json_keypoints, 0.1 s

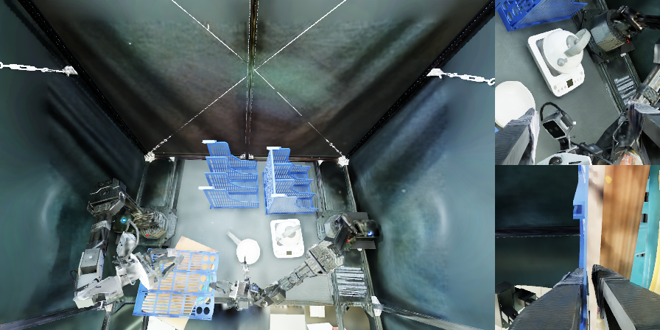R -251 139 164, 23 97 0, 0 0 -100, 2. L -153 217 445, 49 -74 -46, -36 -65 67, 51. Camera -185 17 1139, 44 -1 -90, 2 -100 2
{"right": {"points": [-278.5, 21.9, 163.4, -250.6, 138.6, 174.9, -250.6, 138.7, 152.8]}, "left": {"points": [-211.5, 306.3, 499.9, -165.7, 194.1, 468.5, -140.4, 240.4, 420.7]}}

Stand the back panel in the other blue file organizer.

{"right": {"points": [-279.3, 19.9, 165.4, -251.6, 136.6, 176.5, -251.6, 136.8, 156.5]}, "left": {"points": [-211.8, 306.1, 499.5, -166.1, 193.8, 468.2, -140.2, 240.6, 420.3]}}
